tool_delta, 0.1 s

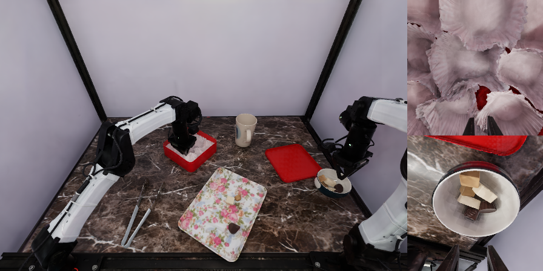R 470 537 415, 5 98 -17, 90 3 43, 32. L -90 605 594, 4 99 9, 88 1 -48, 15. Camera 652, -1 65 76, 100 1 0

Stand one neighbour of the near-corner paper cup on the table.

R500500500500500500499 L497500517499496500501
